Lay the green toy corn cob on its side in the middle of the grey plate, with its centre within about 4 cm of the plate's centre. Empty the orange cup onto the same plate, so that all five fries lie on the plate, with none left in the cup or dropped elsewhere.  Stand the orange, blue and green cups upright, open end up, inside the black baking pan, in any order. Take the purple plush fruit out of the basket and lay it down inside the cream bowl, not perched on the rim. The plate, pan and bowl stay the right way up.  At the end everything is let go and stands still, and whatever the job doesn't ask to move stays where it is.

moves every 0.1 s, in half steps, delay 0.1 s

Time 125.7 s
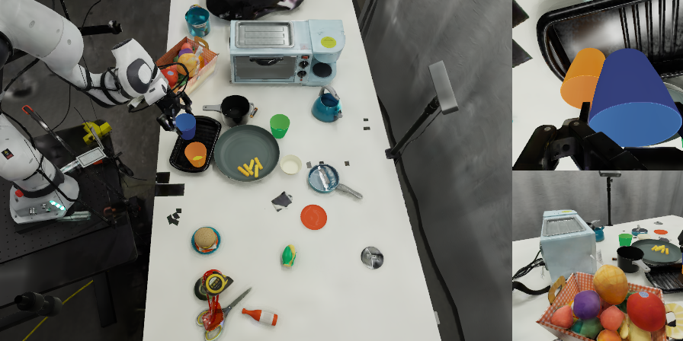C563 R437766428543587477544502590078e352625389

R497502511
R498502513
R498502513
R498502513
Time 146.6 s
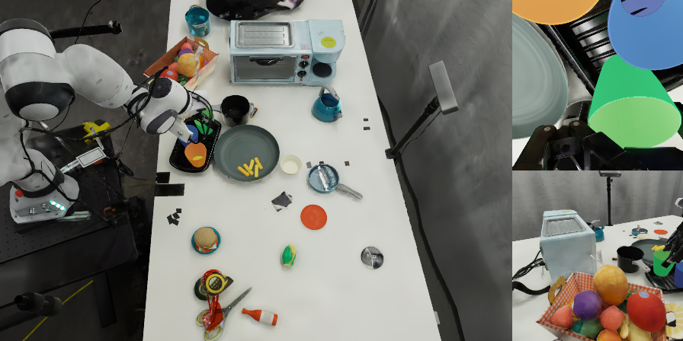C563 R450780446524592532421500561078e381640378

R504522501
R503522501
R503520501
R504520501
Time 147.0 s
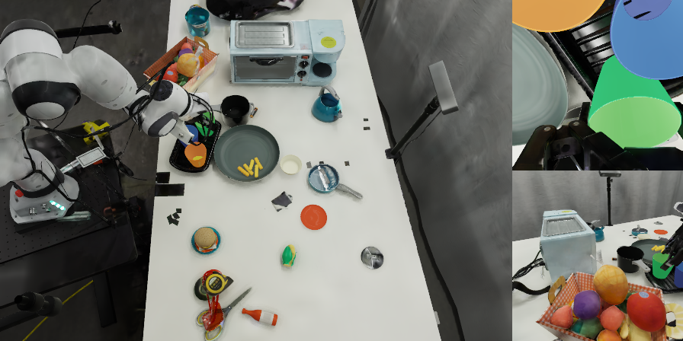C563 R451783446525592532421500561078e383641380

R504516501
R505510503
R505506503
R504502501
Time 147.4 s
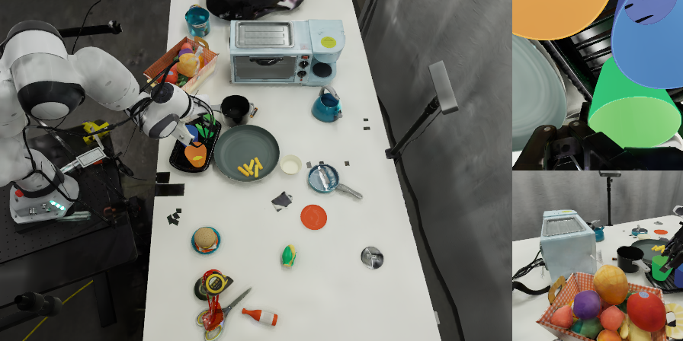C563 R451786446524592532421500561078e384643381

hold
hold
hold
R500500500500502500514
R500500500500500500510
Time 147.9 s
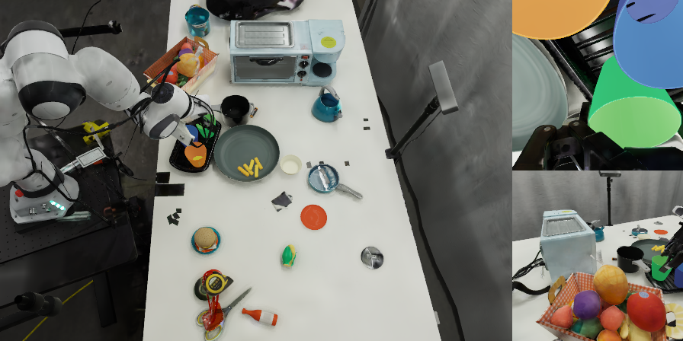C563 R451786446525591532421500562078e384643381

R500500500500500500510
R500500500500500500505
hold
hold
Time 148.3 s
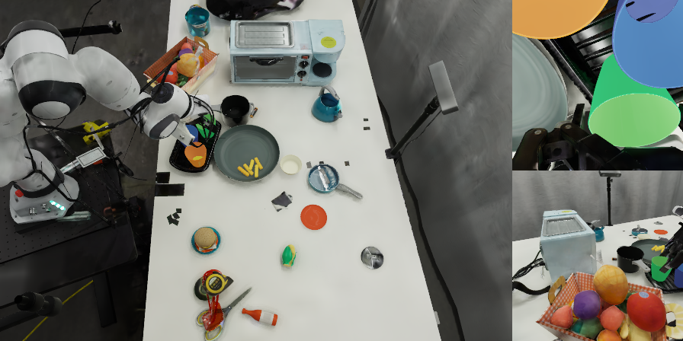C563 R451786446525591532421500562088e384643381

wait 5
R494472494
R489442487
R487412485
R481392479494498502500
R474390485488490502500
R469394495482484504500
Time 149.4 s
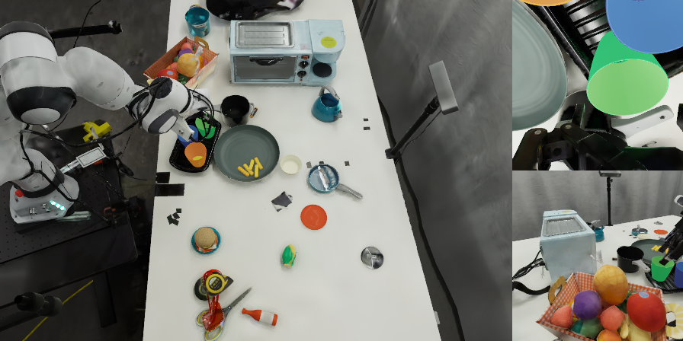C563 R452776448525590535421498562088e381639376

R462412512478474503500
R460426527474468504500
R462436539472464505500
R467440548472462505500
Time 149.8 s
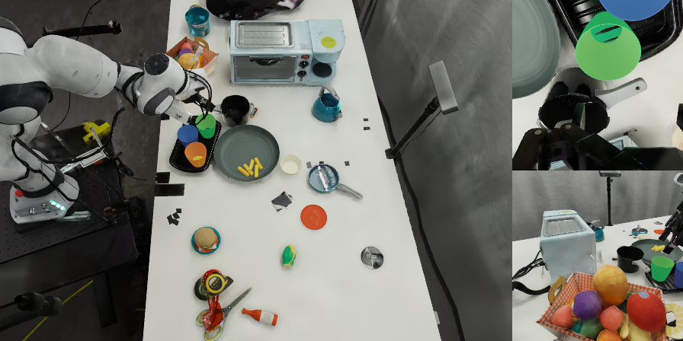C563 R448763453521593531415502552088e372633372

R471440553474460504500
R473440553475460506500
R474446557475462506500
R472450563477464505500
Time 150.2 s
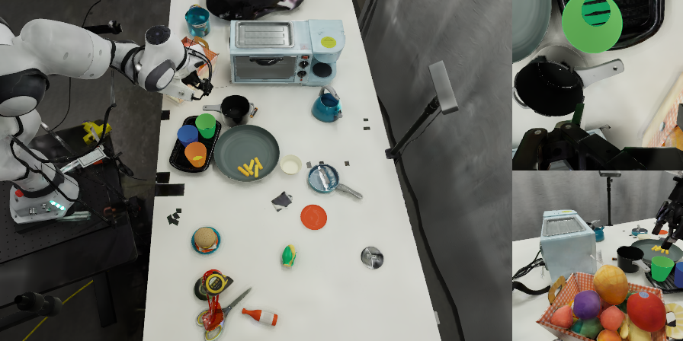C563 R445755462515596523407506536088e370631375

R469462573479466507500
R468474577479466507500
R468486579482466508500
R473496580483468507500
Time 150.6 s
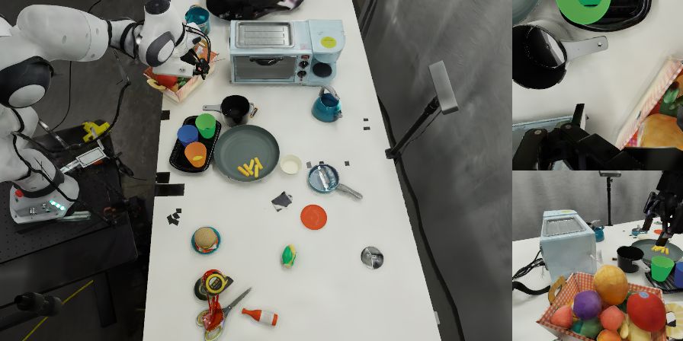C563 R440749474512598515403508521088e370632380

R477504581483470507500
R480506582483470507500
R479504586483470507500
R479502586484470509500
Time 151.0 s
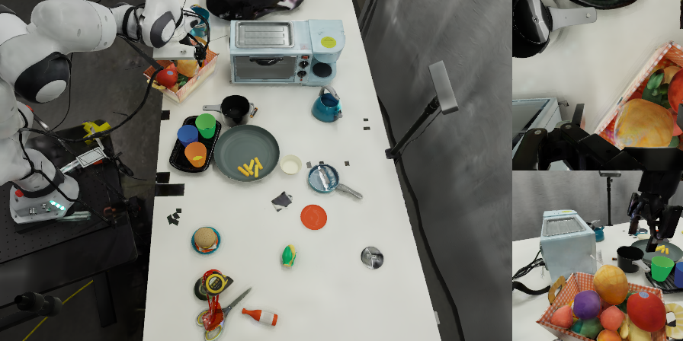C563 R436749486509599509401509507088e375637386

R480500588484470509500
R480500588483470507500
R480500588483470507500
R480500588483470507500
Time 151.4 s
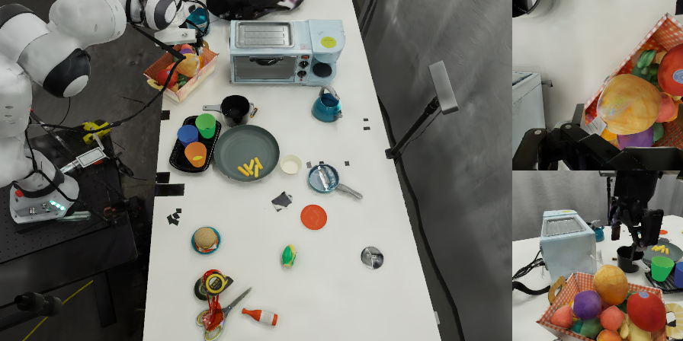C563 R432749499507600502400507494088e380643395

R480500588482470510500
R482498588484470509500
R489498564488478508500
R491504557490480507500
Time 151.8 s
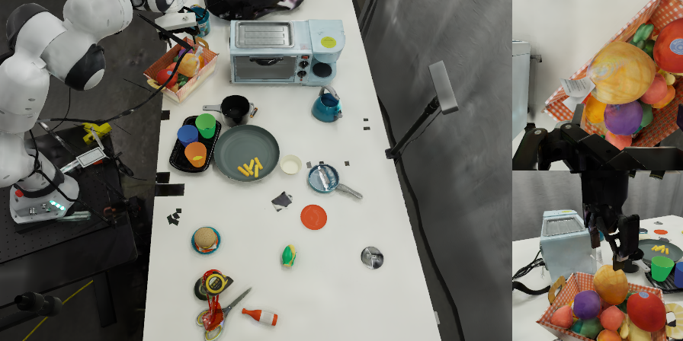C563 R428750510506600496402505483088e383651405

R492506549490482507500
R494506546490482507500
R494502535492486507500
R495504529494488506500
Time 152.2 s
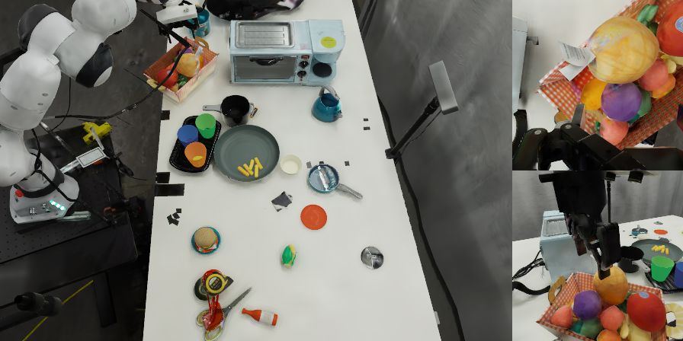C563 R426751519506600492403504476088e383658414

R497506522496490508500
R497506518496492508500
R497506516495492506500
R496504514495492506500
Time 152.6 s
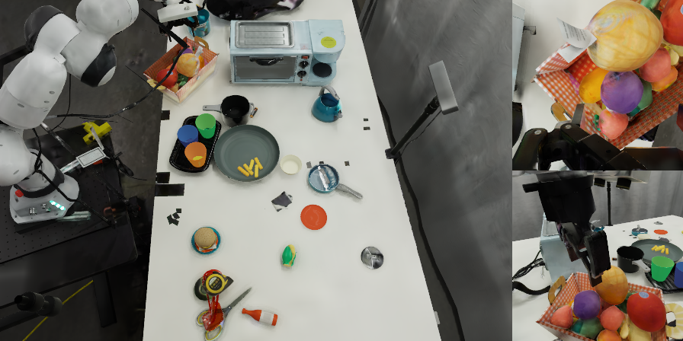C563 R425754523505599491403503474088e382663418

R494502514497490505500
R494502514497490505500
R495500510497492505500
R495496506495492506500
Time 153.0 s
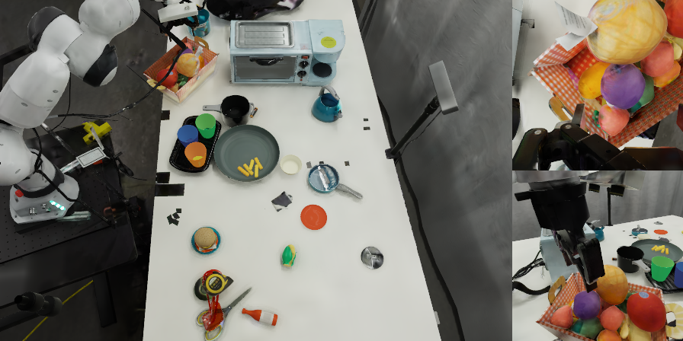C563 R425755526505599491404503473088e382665420

R498494501495492506500
R499492498495492506500
R499490496497492505500
R499490496497494505500
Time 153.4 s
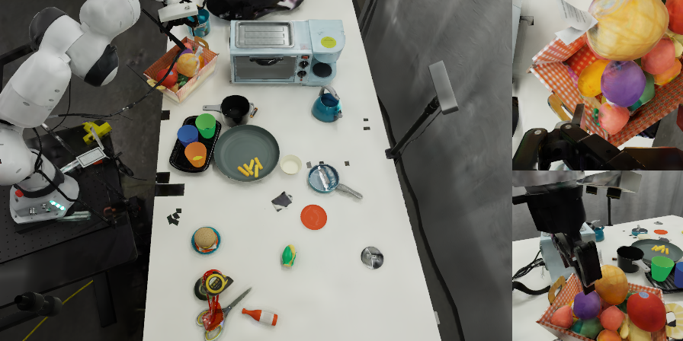C563 R424756526505599491404502473088e382667421

R497492497497494505500
R494494500
R492498502
R492500502
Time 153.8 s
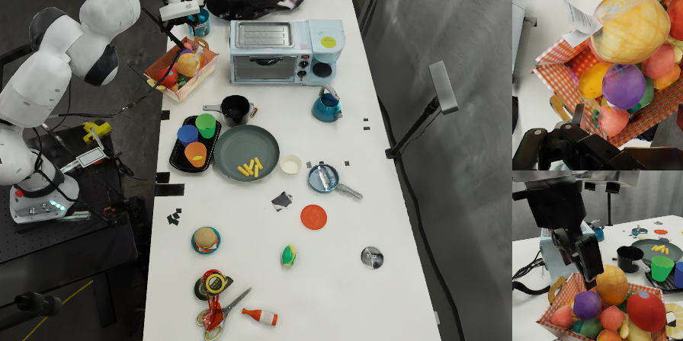C563 R425755526505599489405501470088e382667422

R492500502
R494500500
hold
hold
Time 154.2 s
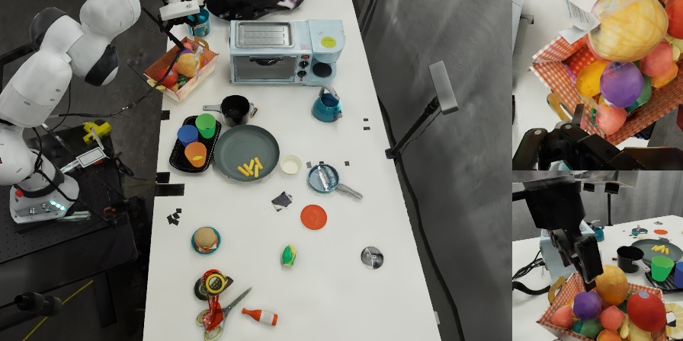C563 R424755526503599489405500470088e382667422

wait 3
R501522496
R502544493
R501564491
R504580492
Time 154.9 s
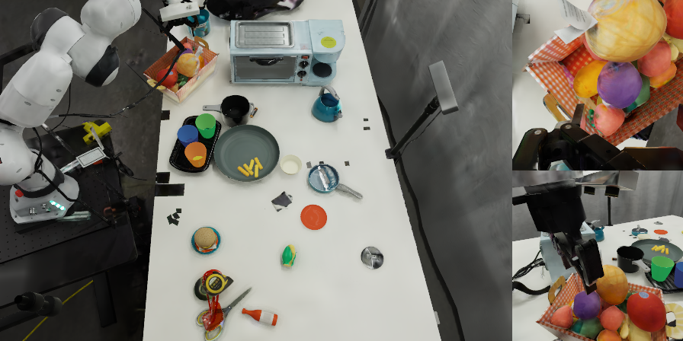C563 R424757526502599489405498470088e382668422

R506580494
R507572496505500494500
R510558497504500492500
R510538499504500492500
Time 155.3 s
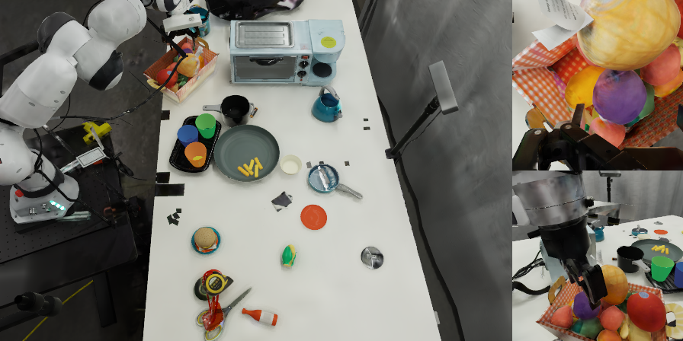C563 R423768524500599488405496470088e384672423

R510530499503500491500
R511526501503500491500
R512528498503502491500
R512528498503502491500
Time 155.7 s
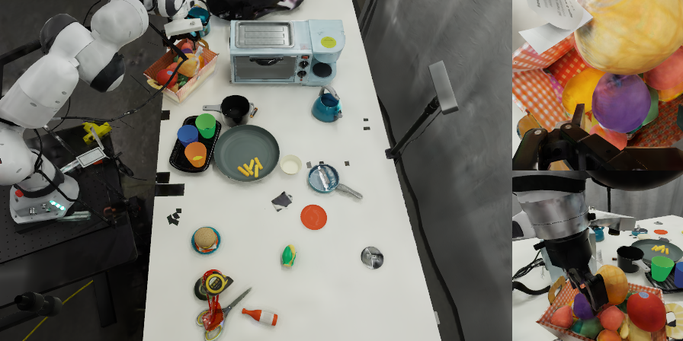C563 R423772524499599488405496469088e384673423

R512530498503502491500
R510530499503502491500
R509528501503502491500
R509522501503502491500
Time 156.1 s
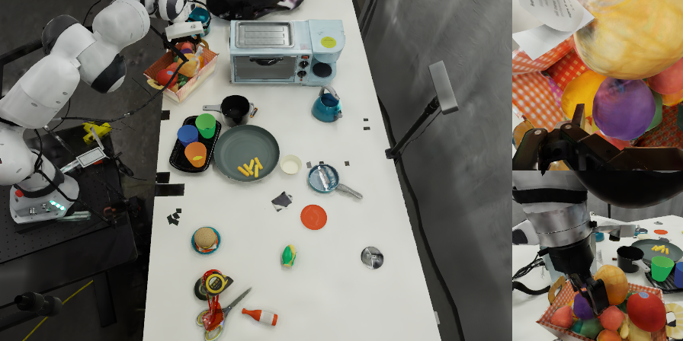C563 R423775524499599488405496469088e385674423

R509516501503502491500
R509512501503502491500
R509508501503502491500
R509508501503502491500
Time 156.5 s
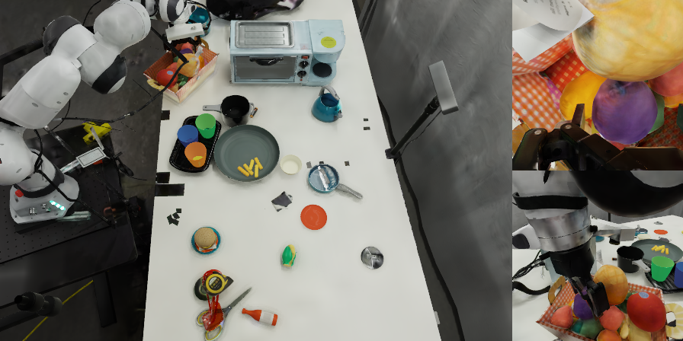C563 R423776524499599488405496469088e385675423

R509508501503502491500
R508508499502502493500
R505504496
R503500497
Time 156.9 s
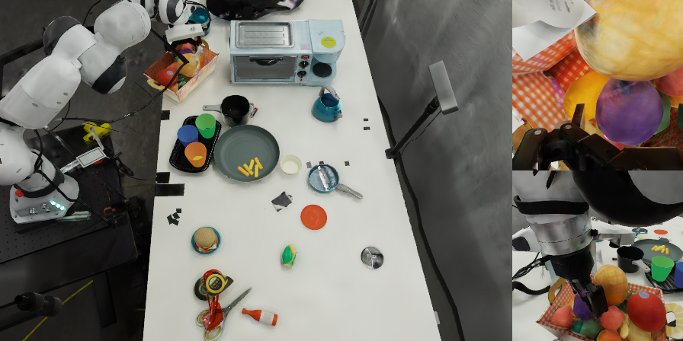C563 R424777524502599490405499470088e385675423

R501496497
R501494497
R499494498
R499494498
R499494498
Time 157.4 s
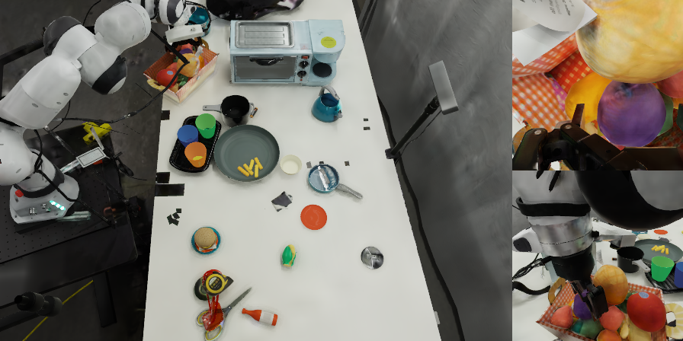C563 R425778524503599490404500470088e385675423

hold
hold
hold
hold
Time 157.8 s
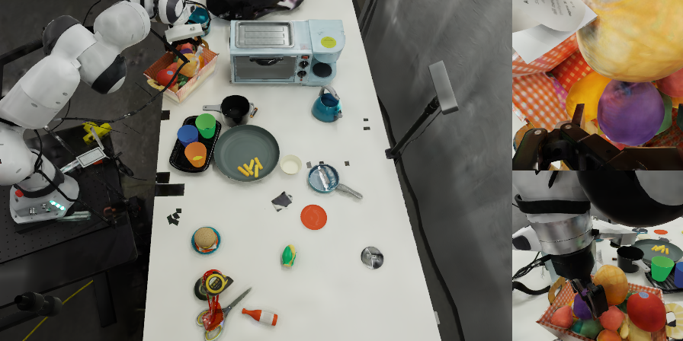C563 R425777524503599490405500470088e385674422

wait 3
R500500500500500500460
R500500500500500500460
R500500500500500500460
R498500501500500500460
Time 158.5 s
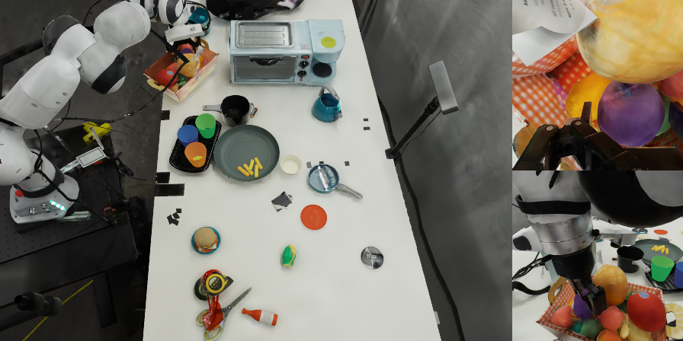C563 R425777524503599490405500470071e385674422

R498500501500500500460
R498500501500500500460
R498500501500500500460
R500500500500500500460
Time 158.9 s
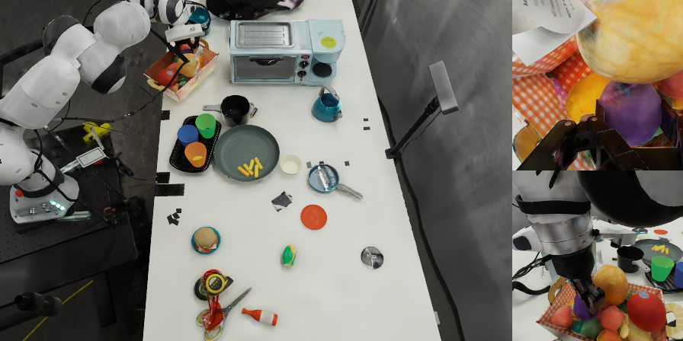C563 R425777524503599490405500470054e385674422

R500500500500500500460
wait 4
R499460504
R496422508
R495386510
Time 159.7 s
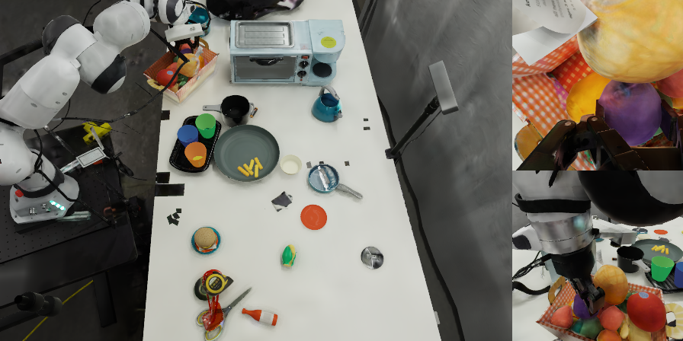C563 R425776524504599490405501470053e385673422

R489364512
R487364506
R490376501499502504490
R496406482502506506490
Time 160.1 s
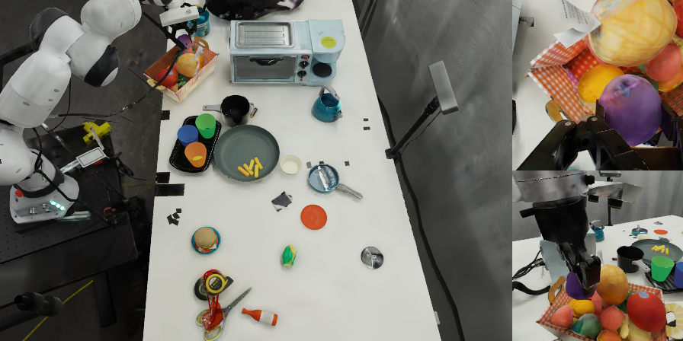C563 R425757525506599490404503471053e382666421

R504434465504510505490
R510464440506518505490
R514486420508524504490
R515498409511526503490
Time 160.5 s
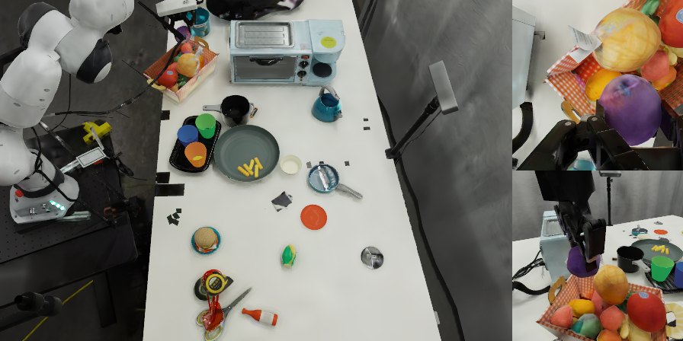C563 R427747521507599491403505478053e381658416

R514502405513528500490
R510500405513528500490
R506496406512528498490
R505494408512526498490
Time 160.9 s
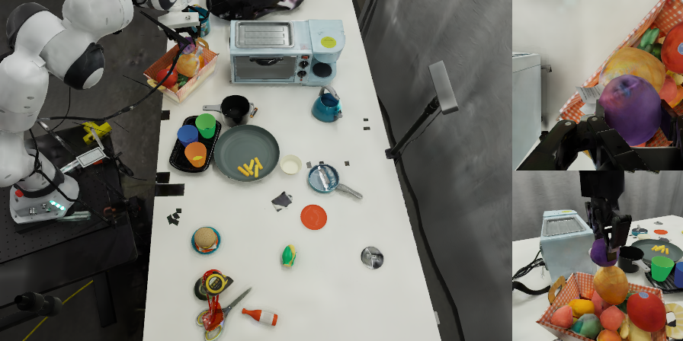C563 R433748507506600495400506492053e382650404

R505492408511526496490
R508490412513526496490
R511490415513528496490
R519492422513526496490
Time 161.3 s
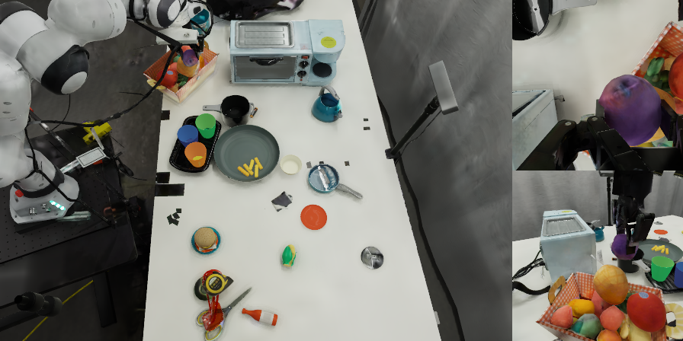C563 R437749492508600499401508507053e379642395

R526494431513526496490
R538496440513524496490
R546500448513524496490
R554502453513524496490
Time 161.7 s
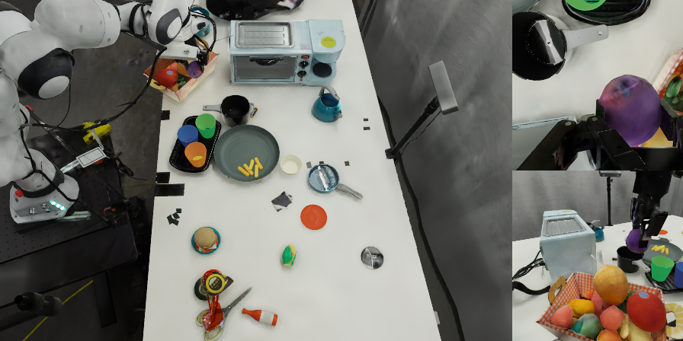C563 R443750479511599502403510522053e375637388

R560502458513524496490
R561504462513522496490
R564504463513522496490
R564504463513522496490
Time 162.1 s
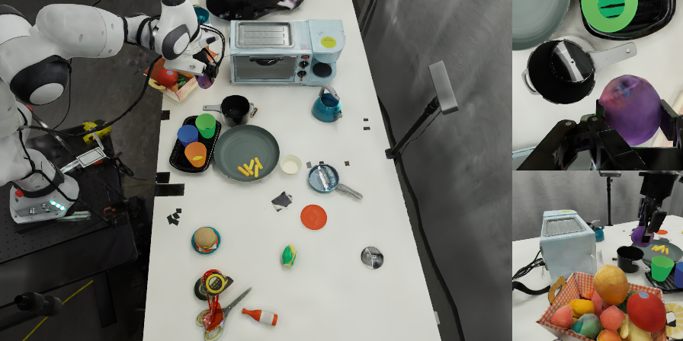C563 R453752469514599504407511535053e376636384

R564504465513522496490
R565506467513522496490
R566508469515522495490
R568512470515522495490
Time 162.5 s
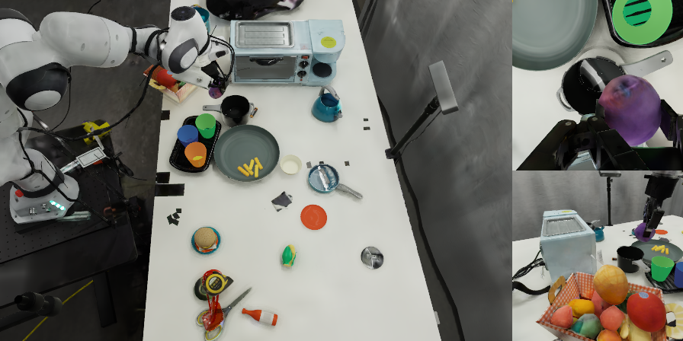C563 R464754459517598506413513547053e377637381

R569516472516522497490
R571518471516522497490
R574520475516522497490
R578518475516522497490
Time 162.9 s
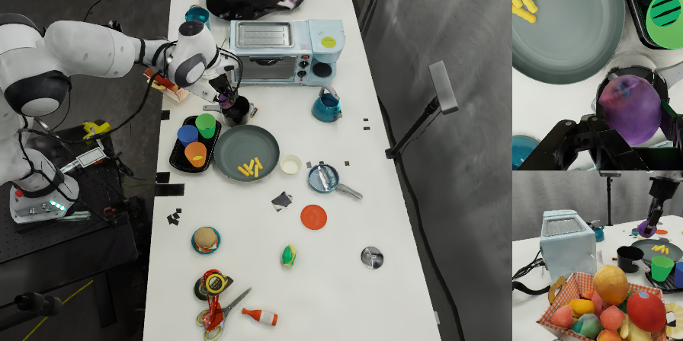C563 R472755451521598507419513558053e378637379

R583518476516522497490
R585518477516522497490
R587520477516522497490
R588522479516522497490
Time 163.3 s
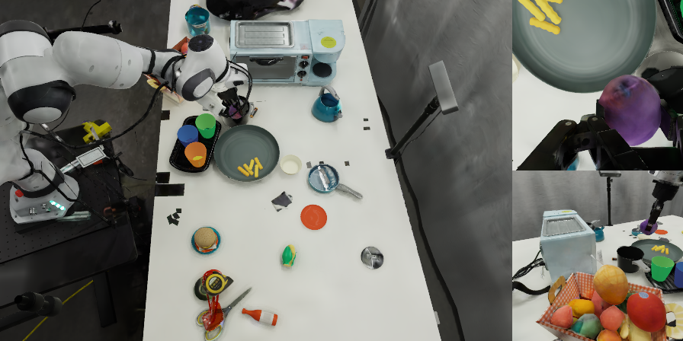C563 R483758440525596509429512570053e382640376

R588522479516522497490
R590524478516522497490
R590524478515522495490
R591524475515522495490
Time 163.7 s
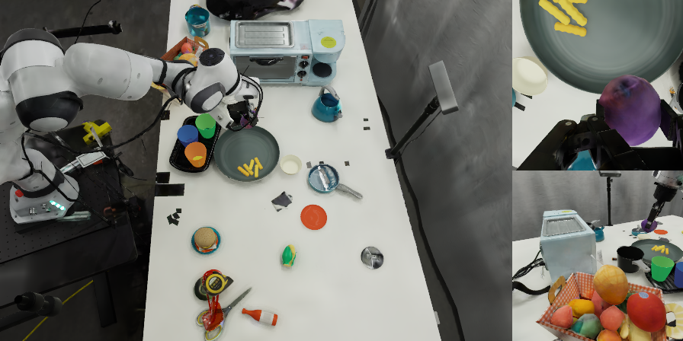C563 R494760431528595509439510579053e386644374

R591526475515522495490
R591526475516522497490
R591528475516522497490
R593528475515522495490
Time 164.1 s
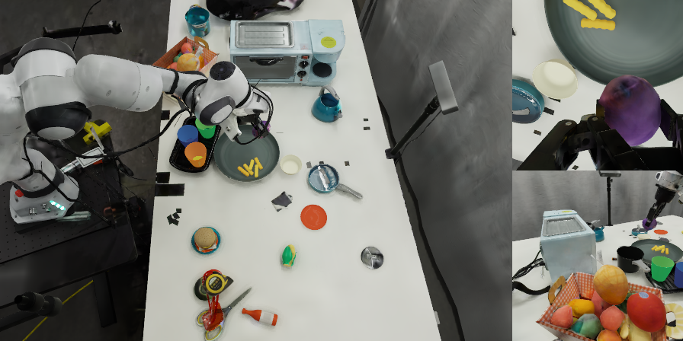C563 R505762422532594509450508586053e390648372

R595528474517522495490
R594530472515522495490
R594532472515522495490
R574528489513514496490
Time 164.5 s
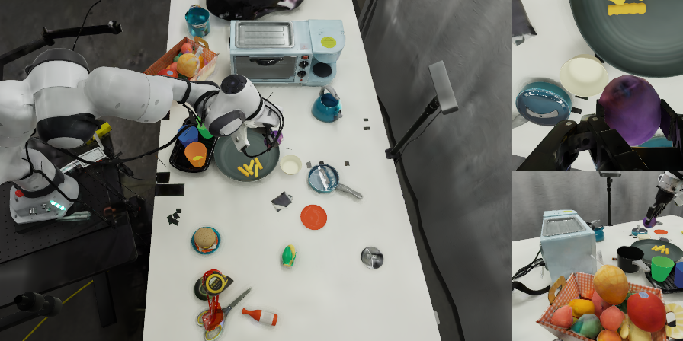C563 R515764414536593509462505592053e394654370

R567532493511512496490
R562534497510508499490
R560536496510508499490
R549530503508504499490
